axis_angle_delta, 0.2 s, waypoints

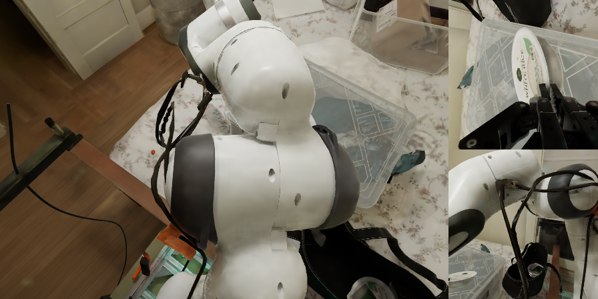R 521 148 362, -8 -73 -68, -19 68 -71, 8. Camera 84 53 965, 35 24 -91, 57 -82 0

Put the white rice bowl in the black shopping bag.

position: -1.9 -1.5 4.6; rotation: 0.69 0.63 0.37 9.4; gripper: 0.0
